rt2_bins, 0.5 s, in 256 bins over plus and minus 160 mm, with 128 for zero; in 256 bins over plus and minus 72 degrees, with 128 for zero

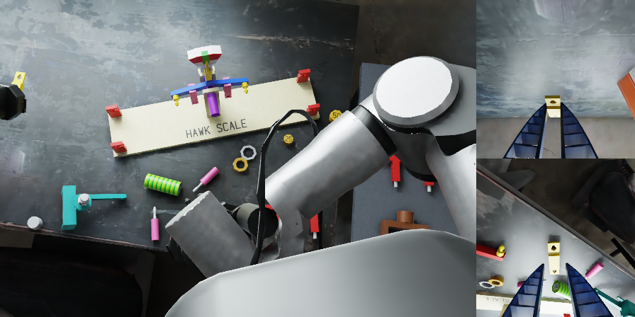R 264 38 40, 24 9 -97, -30 95 1, 30. L 565 312 76, 47 -17 -87, 36 93 1, 17. Camera 126 7 869, 28 -7 -96, -23 -97 0

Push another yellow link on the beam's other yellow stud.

0 133 129 113 128 128 128 178 128 128 128 128 128 128 255
